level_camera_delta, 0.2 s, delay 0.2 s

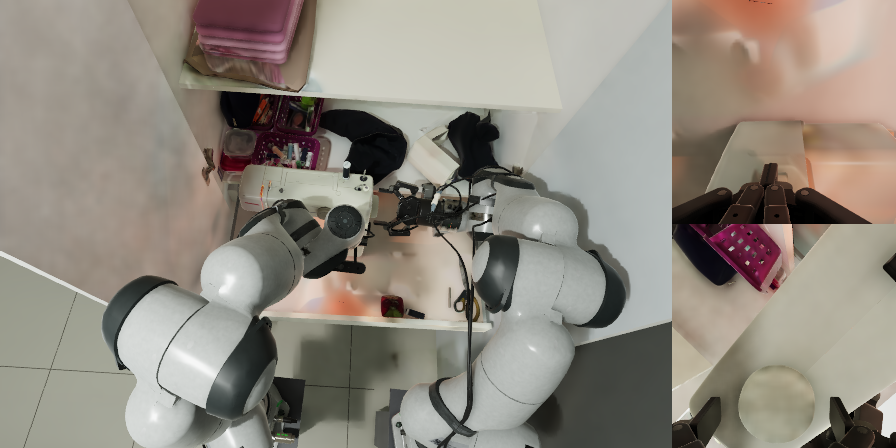R 126 963 506, -99 -1 12, -9 69 -71, 89. L 42 1045 434, 3 96 27, -99 0 11, 0. Camera 1168, 2 91 42, 100 -2 0

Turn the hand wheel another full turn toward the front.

R502500498418497508501 L498514508501499501499
